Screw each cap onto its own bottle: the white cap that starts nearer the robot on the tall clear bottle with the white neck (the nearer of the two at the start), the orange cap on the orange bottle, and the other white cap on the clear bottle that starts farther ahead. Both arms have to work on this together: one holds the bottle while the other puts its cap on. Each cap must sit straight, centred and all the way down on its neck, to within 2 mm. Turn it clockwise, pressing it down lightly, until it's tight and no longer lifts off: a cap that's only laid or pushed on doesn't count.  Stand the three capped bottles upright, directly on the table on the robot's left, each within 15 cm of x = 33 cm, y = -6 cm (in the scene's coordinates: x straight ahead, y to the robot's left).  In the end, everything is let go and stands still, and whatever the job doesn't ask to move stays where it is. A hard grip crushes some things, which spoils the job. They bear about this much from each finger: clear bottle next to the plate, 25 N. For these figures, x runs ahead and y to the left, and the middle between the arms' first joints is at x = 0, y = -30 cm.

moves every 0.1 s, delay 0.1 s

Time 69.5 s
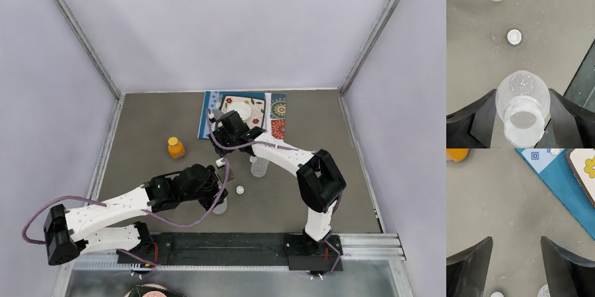C560 R492714377451573548574505567060 L490704324565568534547499412061

L499502499500500501495
L499502499500500501495
L499492500500500500495
L499482500500500500505
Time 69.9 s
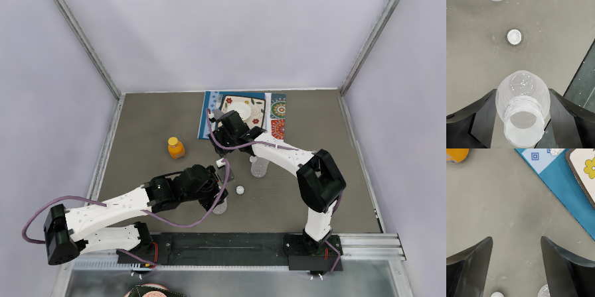C560 R492714377451573548574505567060 L490704324565568534547499412060

L497468501500499500500
L496454502500498500500
L474461515500486500500
L450476526498474501500
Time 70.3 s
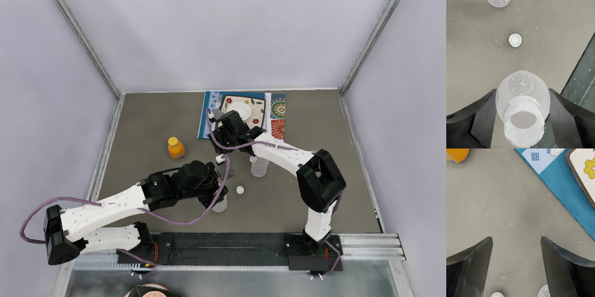C560 R492714377451573548574505567060 L491696325566567535548499412060

R501502491501502496500 L425498534497464503500
R501504481501503492500 L412506539497460503500
R504511461502506484500 L411508537498463504500
R506522441502507477500 L412506535497467506500
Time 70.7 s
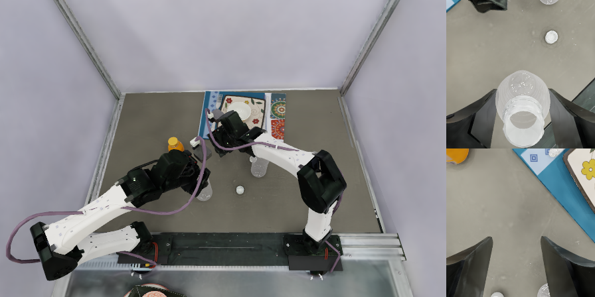C560 R491712376453572551574502567060 L472692336551567554574498432061

R517541425497504471500 L417499536497471505500
R531558420492501467500 L420493535498474504500
R554552432482497472500 L423489535500475502500
R570537441475495478500 L427484535502475501500
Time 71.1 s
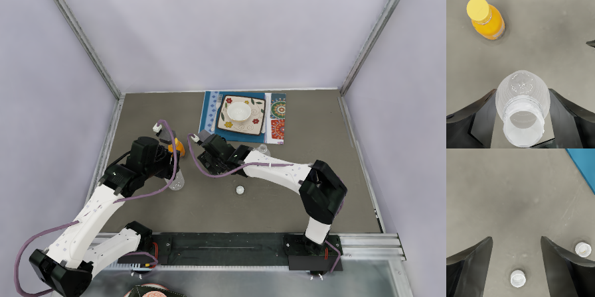C560 R488717355464579549570488571060 L444694349523570567594500467061

R568529454475495487500 L432489532503475499500
R558529462477495493500 L435494529504475499500
R540538467482495493500 L453505522506482499500
R527545471485496492500 L469514518506488499500
